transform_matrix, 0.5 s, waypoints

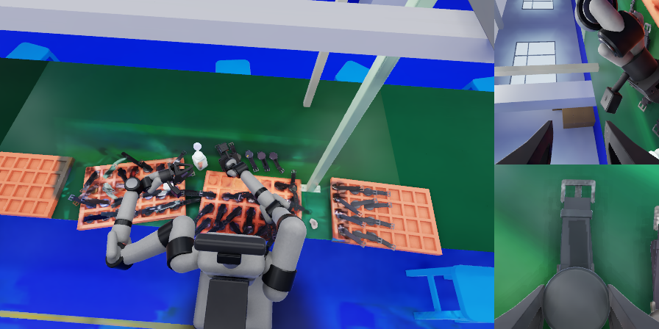R 564 120 17, 60 42 -69, 59 -81 2, 43. L 379 236 236, 48 -87 -13, -7 11 -99, 37. Camera -126 -37 1303, 46 2 -89, 9 -100 2
right matrix: 0.549 0.586 0.596 0.564 0.413 -0.810 0.416 0.120 0.726 0.018 -0.687 0.017; gripper: 0.043
left matrix: -0.876 -0.066 0.478 0.379 -0.482 0.108 -0.869 0.236 0.005 -0.992 -0.127 0.236; gripper: 0.037

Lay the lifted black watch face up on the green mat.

right matrix: 0.553 0.596 0.583 0.560 0.408 -0.803 0.434 0.126 0.726 -0.002 -0.687 0.008; gripper: 0.032
left matrix: -0.875 -0.054 0.481 0.379 -0.484 0.100 -0.870 0.235 -0.001 -0.994 -0.113 0.237; gripper: 0.038
